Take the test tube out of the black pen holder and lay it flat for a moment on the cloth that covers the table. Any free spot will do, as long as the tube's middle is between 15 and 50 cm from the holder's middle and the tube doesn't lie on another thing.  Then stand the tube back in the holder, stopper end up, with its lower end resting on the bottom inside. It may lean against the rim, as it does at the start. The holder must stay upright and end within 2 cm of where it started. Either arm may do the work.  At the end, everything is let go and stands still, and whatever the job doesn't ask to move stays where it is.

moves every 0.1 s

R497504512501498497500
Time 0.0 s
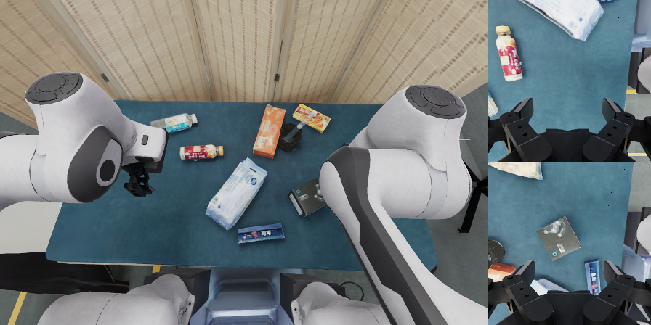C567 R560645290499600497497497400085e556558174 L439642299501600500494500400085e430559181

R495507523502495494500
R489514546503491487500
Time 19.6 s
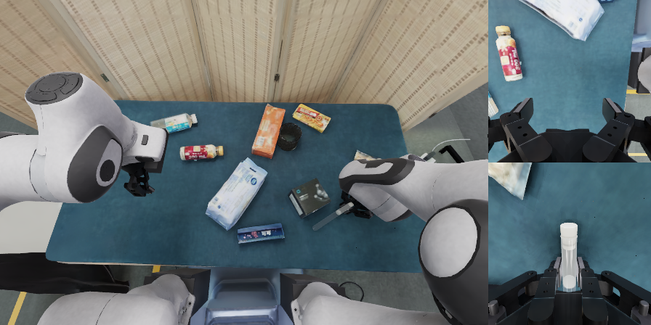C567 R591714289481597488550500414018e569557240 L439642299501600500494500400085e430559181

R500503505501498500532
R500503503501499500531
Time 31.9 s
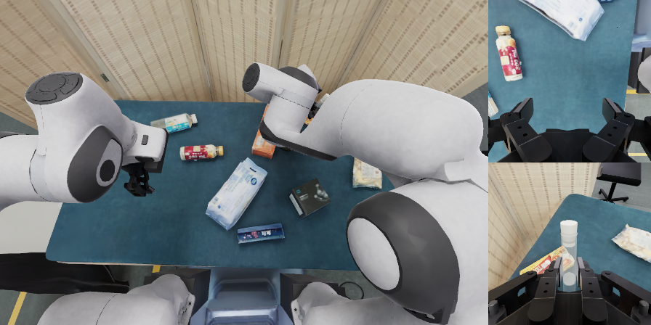C567 R561666368568569525534500406018e554564255 L439642299501600500494500400085e430559181

R483554492
R485546494
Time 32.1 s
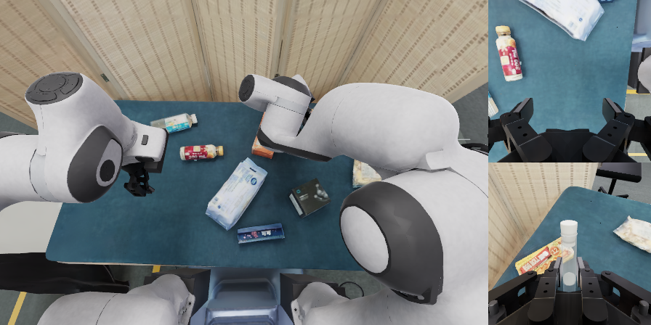C567 R558674366569569524534499406018e554566259 L439642299501600500494500400085e430559181

R488538495
R492528497
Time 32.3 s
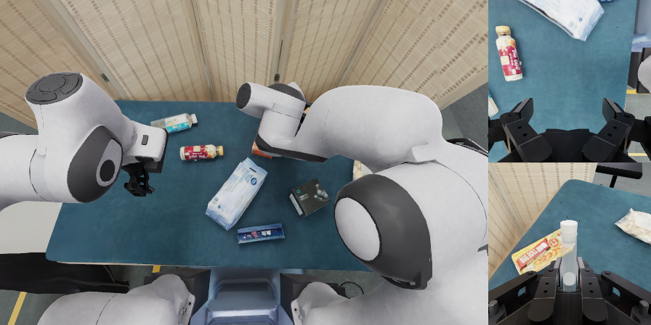C567 R556679366568569524534499406018e553568261 L439642299501600500494500400085e430559181

R494520498
R497511499
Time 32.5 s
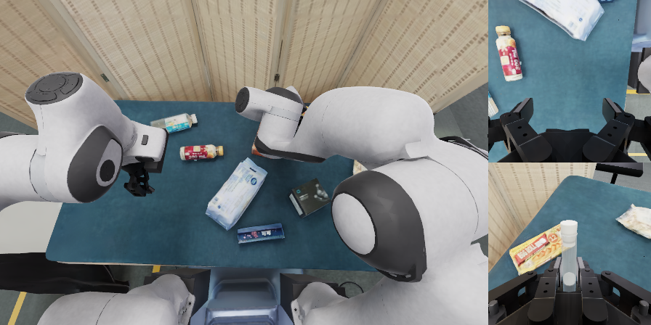C567 R555683365568569524534499406018e553569262 L439642299501600500494500400085e430559181

R498505500
R499502501
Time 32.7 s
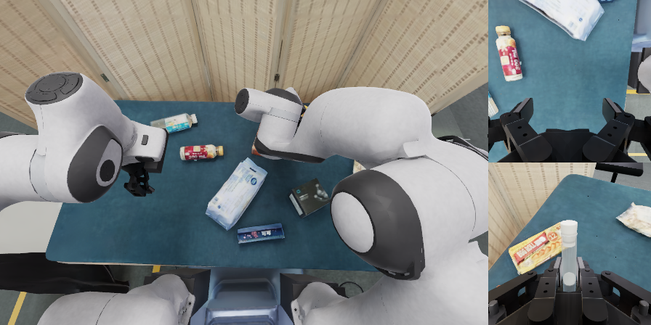C567 R555684365568569524534499406018e553569263 L439642299501600500494500400085e430559181

hold
R500501501501499501532
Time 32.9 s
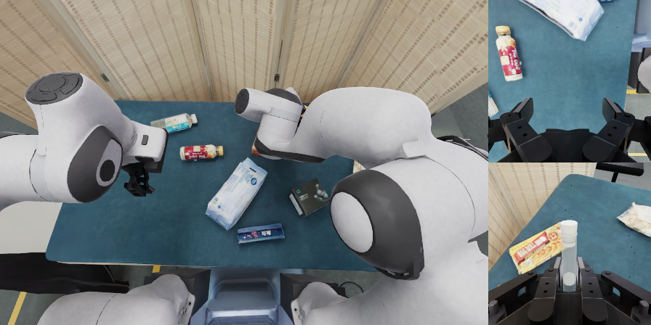C567 R555684365568569524534499406018e553570263 L439642299501600500494500400085e430559181

R500501500501499501532
R500500499501499500531
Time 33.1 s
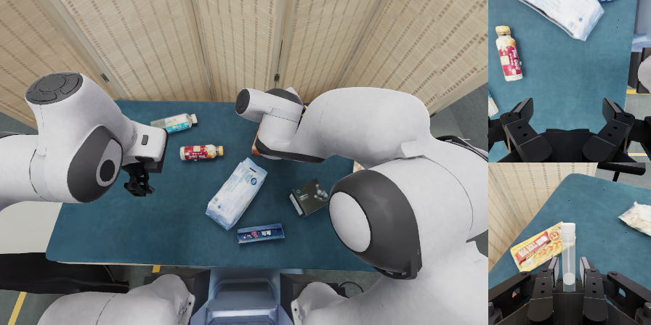C567 R555684366568569525535500406033e553570263 L439642299501600500494500400085e430559181

R500499498500500500522
R500499497500500500513
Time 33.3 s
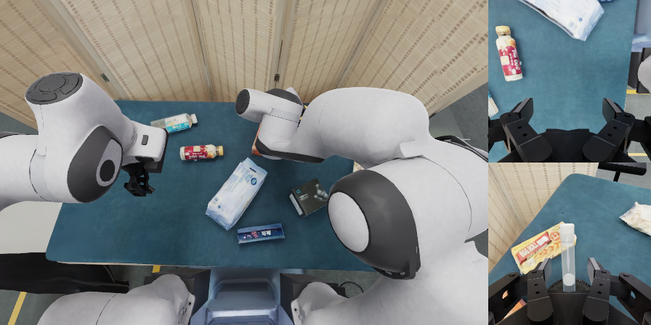C567 R555684366568569525535500406048e552570263 L439642299501600500494500400085e430559181

R500499497
R501499497
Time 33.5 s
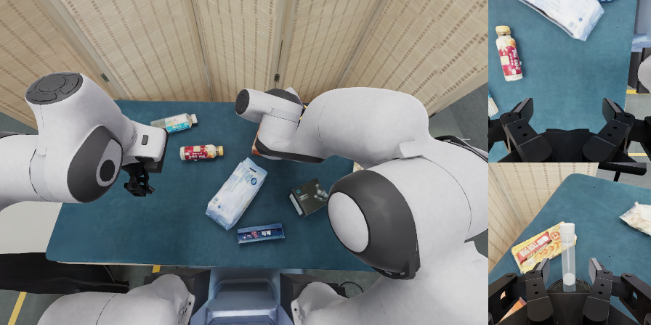C567 R555684366568569525535500406050e552570263 L439642299501600500494500400085e430559181

R501499497
R501499497
R501499497
R500499498
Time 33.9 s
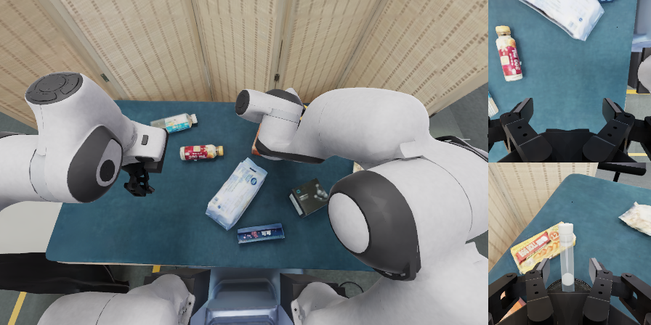C567 R555684365568569525535500406050e552569263 L439642299501600500494500400085e430559181

hold
hold
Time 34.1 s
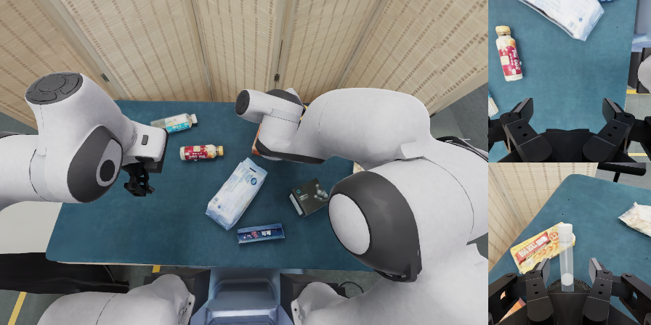C567 R555684365568569526535500406050e552569262 L439642299501600500494500400085e430559181

R494492497500500500509
R488484495500500500509
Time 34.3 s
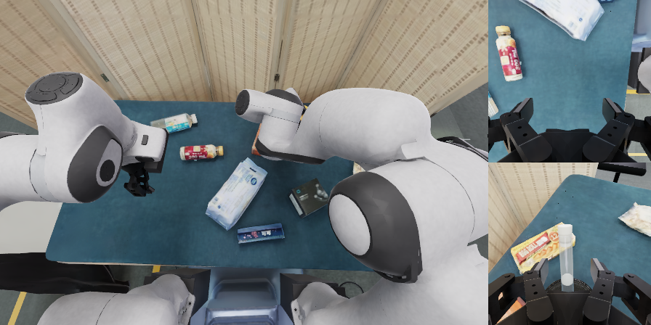C567 R555683365568569526535501406057e552569262 L439642299501600500494500400085e430559181

R477471491500500500521
R469460487499500500516
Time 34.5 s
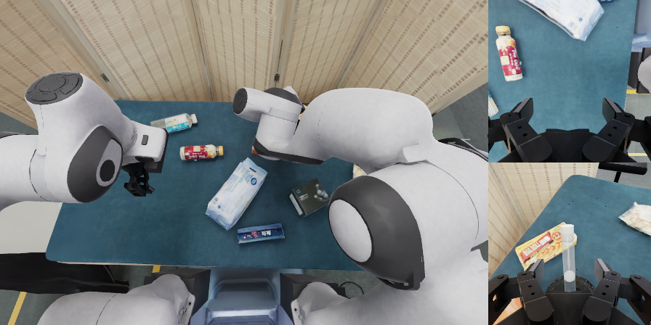C567 R553681365567569526535502406063e552568261 L439642299501600500494500400085e430559181

R469457485498500499522
R472458484497500499513
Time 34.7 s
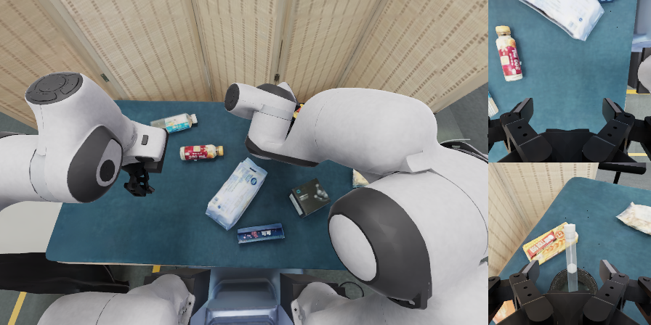C567 R546673364567569527535504406079e550565257 L439642299501600500494500400085e430559181

R483471487497500498510
R493485490496500498500
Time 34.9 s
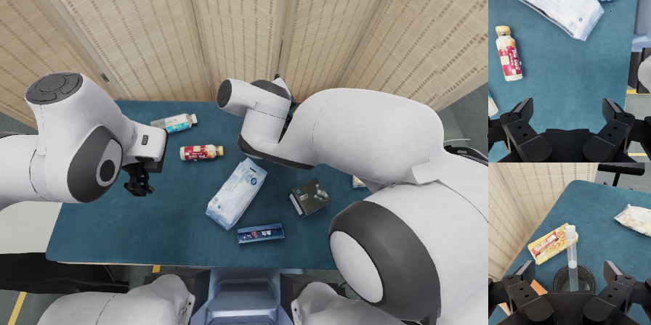C567 R543668362567569528535504406085e549563254 L439642299501600500494500400085e430559181

R500496493496500498500
R502502495495500498500
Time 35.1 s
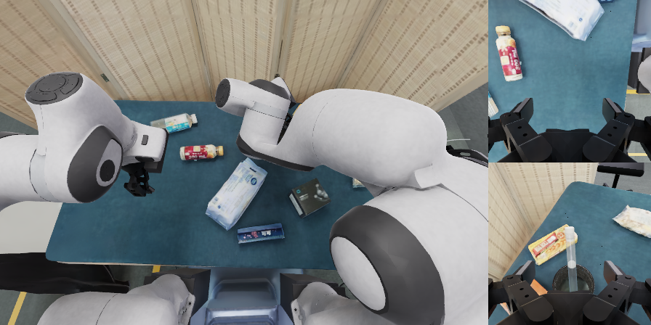C567 R543667362567569528535504406085e549563253 L439642299501600500494500400085e430559181

R502503496495500499500
R502501498496500499500
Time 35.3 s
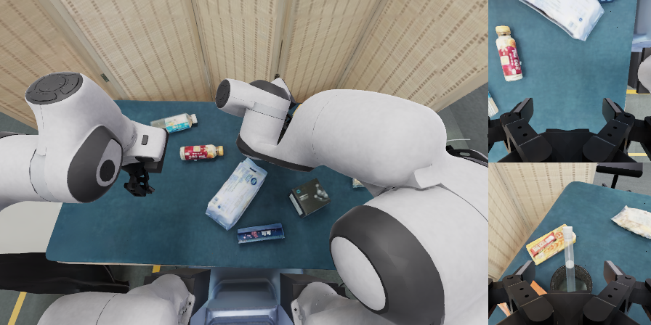C567 R543668361567569527535503406085e549563253 L439642299501600500494500400085e430559181

R501501499497500499500
hold
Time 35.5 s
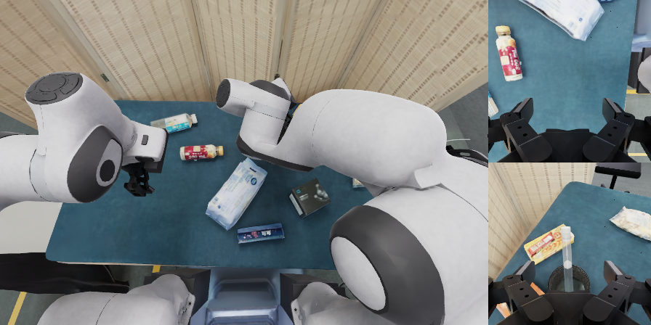C567 R544668360568569526535501406085e549563253 L439642299501600500494500400085e430559181

R499500502
R498501502
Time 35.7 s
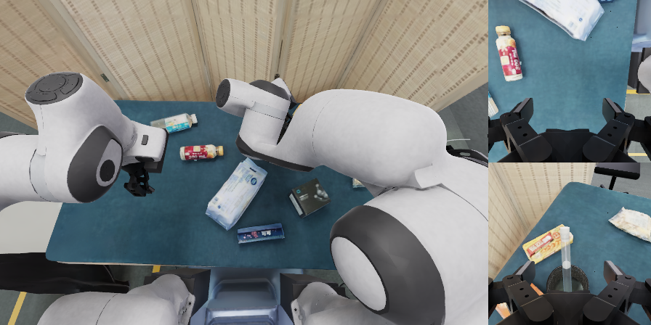C567 R544668360568569525535500406085e549563253 L439642299501600500494500400085e430559181

R498501503
R498501503
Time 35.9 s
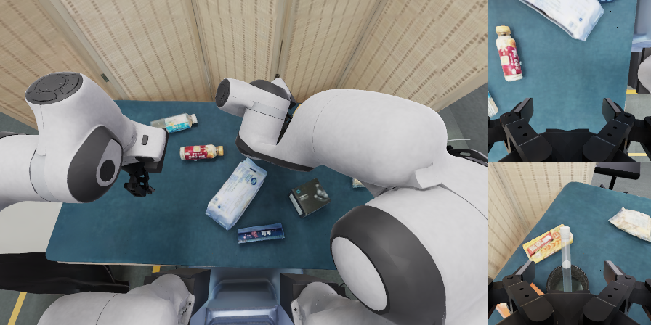C567 R544668360568569525535500406085e549563253 L439642299501600500494500400085e430559181

R499501503
R499502503
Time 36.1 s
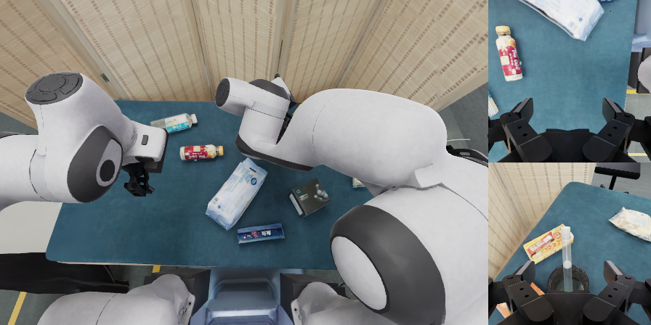C567 R543667360568569525535500406085e549563253 L439642299501600500494500400085e430559181

R499502502
hold
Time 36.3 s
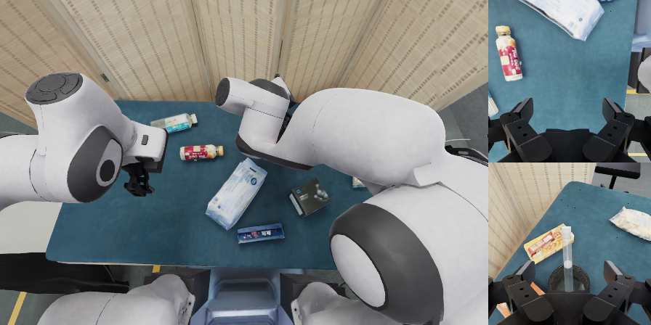C567 R543668361568569525535500406085e549563254 L439642299501600500494500400085e430559181

hold
hold
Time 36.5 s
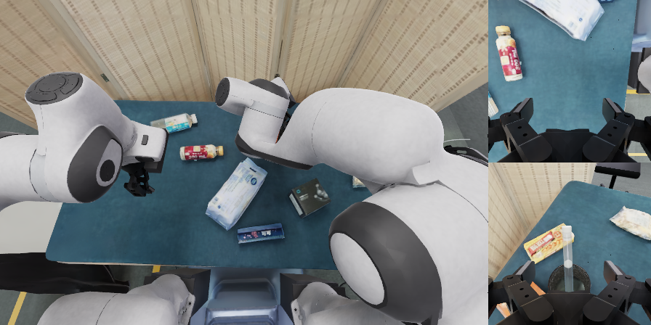C567 R543668361568569525535500406085e549563254 L439642299501600500494500400085e430559181

hold
hold
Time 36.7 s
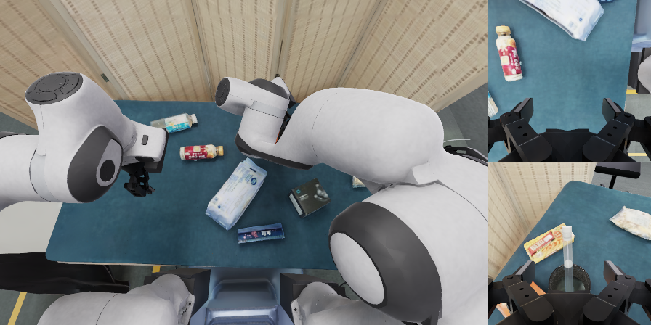C567 R543668361568569525535500406085e549563254 L439642299501600500494500400085e430559181

hold
hold
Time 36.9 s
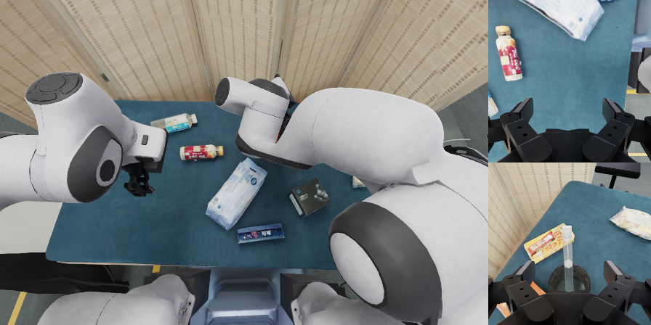C567 R543668361568569525535500406085e549563254 L439642299501600500494500400085e430559181

hold
hold
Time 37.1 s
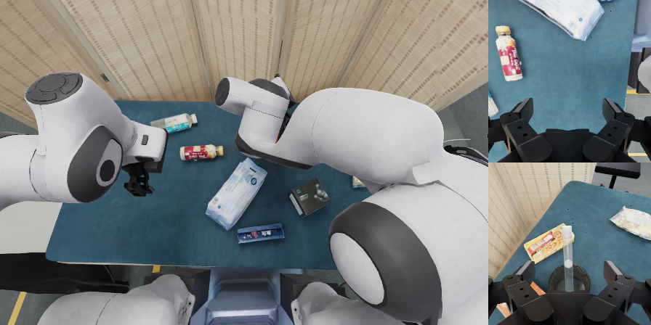C567 R543668361568569525535500406085e549563254 L439642299501600500494500400085e430559181

hold
hold
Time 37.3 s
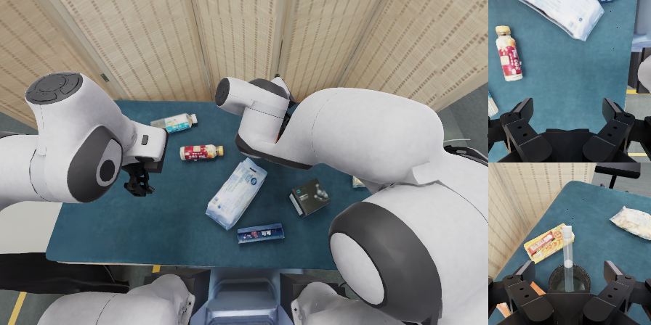C567 R543668361568569525535500406085e549563254 L439642299501600500494500400085e430559181

hold
hold
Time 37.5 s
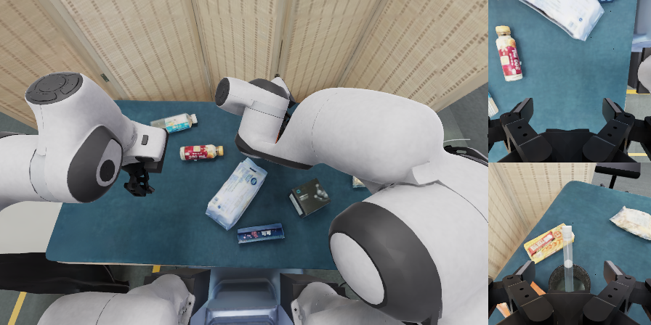C567 R543668361568569525535500406085e549563254 L439642299501600500494500400085e430559181

hold
hold
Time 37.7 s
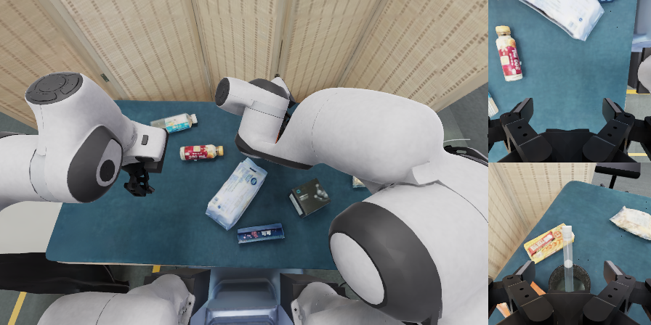C567 R543668361568569525535500406085e549563254 L439642299501600500494500400085e430559181

done
